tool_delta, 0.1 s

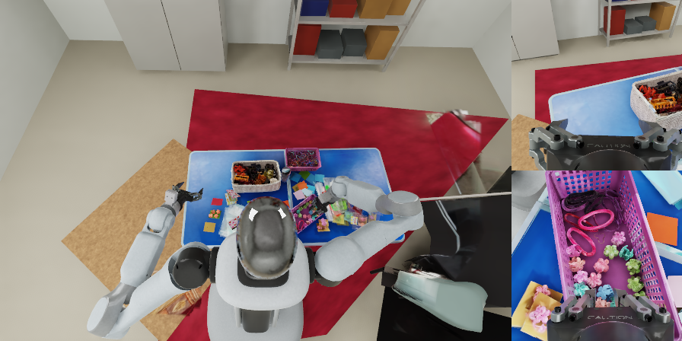R 334 1410 474, -33 94 -11, -41 -4 91, 26. L -279 1190 535, 24 59 77, 95 1 -30, 101. Camera 1432, 2 89 46, 100 -2 0

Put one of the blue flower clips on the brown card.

R500499501501500500482
